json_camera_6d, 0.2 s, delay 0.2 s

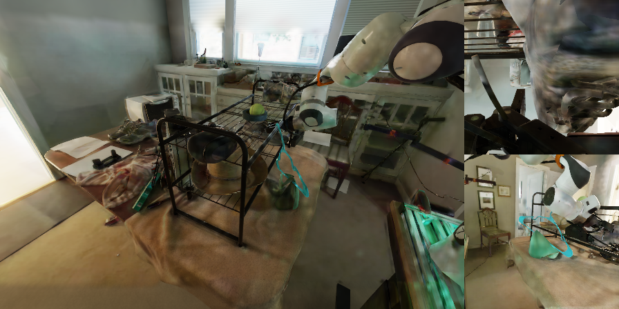R 177 -146 979, -76 2 65, -59 41 -70, 89. Camera 591, 2 -85 -52
{"arm": {"position": [0.177, -0.146, 0.979], "rotation": [0.285, 0.911, 0.298, -0.589, 0.412, -0.695], "gripper": 0.089}}

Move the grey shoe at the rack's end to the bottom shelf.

{"arm": {"position": [0.209, -0.146, 0.951], "rotation": [0.282, 0.912, 0.299, -0.586, 0.411, -0.699], "gripper": 0.089}}
